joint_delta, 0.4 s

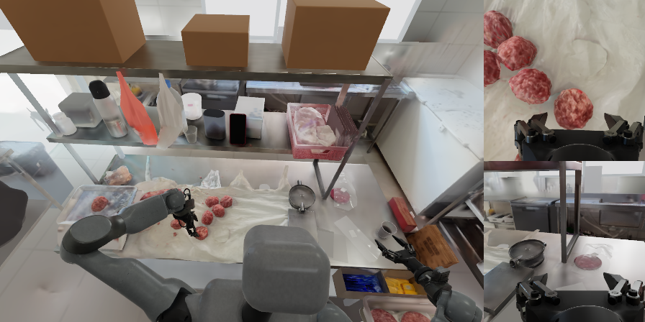R joints 59 -48 -69 101 52 -26 -58, 337 -588 225, 90 24 -35, 26 -97 0, 88. L joints 97 36 -47 -107 -58 26 45, 413 281 83, 7 -25 -96, -97 -25 0, 89. Camera -116 35 1145, 70 2 -72, 5 -100 1

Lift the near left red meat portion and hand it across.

R500500500500500500500501 L538521504506483483460500
